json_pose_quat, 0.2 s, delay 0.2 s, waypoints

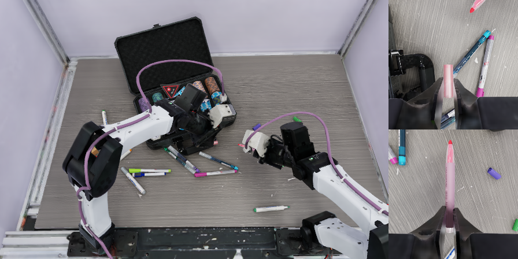R 256 -185 86, 52 50 -69, 85 -36 38, 10. L 298 -22 87, 7 -65 -76, -96 -26 14, 11. Camera -159 8 951, 50 2 -86, -1 -100 -3
{"right": {"position": [0.256, -0.185, 0.086], "rotation": [0.041, -0.727, -0.564, -0.389], "gripper": 0.010}, "left": {"position": [0.298, -0.022, 0.087], "rotation": [0.258, 0.760, -0.549, 0.233], "gripper": 0.011}}

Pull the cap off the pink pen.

{"right": {"position": [0.233, -0.236, 0.068], "rotation": [0.066, -0.809, -0.461, -0.358], "gripper": 0.000}, "left": {"position": [0.327, -0.093, 0.084], "rotation": [0.232, 0.788, -0.497, 0.280], "gripper": 0.000}}
